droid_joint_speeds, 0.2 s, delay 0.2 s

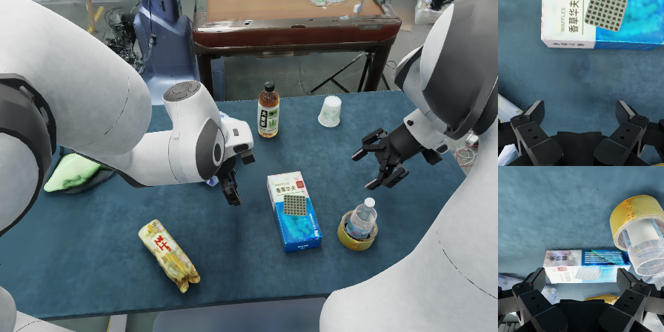R joints -5 7 -24 -138 38 116 -13, 402 -345 138, -3 61 -79, -100 -5 0, 85. L joints -21 4 -12 -147 -26 157 29, 398 -22 118, 2 -24 -97, -99 -12 1, 85. Camera -77 -28 799, 62 -4 -78, -8 -100 -1

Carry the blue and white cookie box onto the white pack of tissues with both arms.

[0.28, -0.14, 0.22, -0.29, 0.03, 0.58, 0.29, 0.00, -0.13, 0.24, -0.09, 0.16, 0.03, 0.13, -0.17, 0.00]
